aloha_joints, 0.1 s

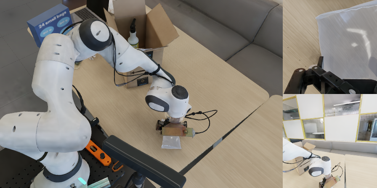R joints -137 -68 134 -118 88 138 -109, 489 -100 14, -1 1 -100, -69 72 1, 88. Camera -40 -424 1098, 44 44 -78, 72 -70 1
[-2.385, -1.191, 2.342, -2.062, 1.543, 2.403, -1.911, 0.99]

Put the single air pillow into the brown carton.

[-2.392, -1.199, 2.348, -2.052, 1.547, 2.411, -1.914, 0.96]
